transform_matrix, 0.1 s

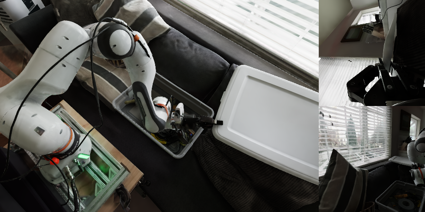R 505 -416 389, 47 -82 33, 27 -22 -94, 15. Camera 110 -396 1119, 34 30 -89, 66 -75 0
matrix: -0.842 0.267 0.468 0.505 -0.527 -0.220 -0.821 -0.416 -0.116 -0.938 0.326 0.389; gripper: 0.015

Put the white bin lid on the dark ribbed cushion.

matrix: -0.840 0.250 0.481 0.513 -0.524 -0.144 -0.839 -0.423 -0.141 -0.957 0.253 0.348; gripper: 0.000
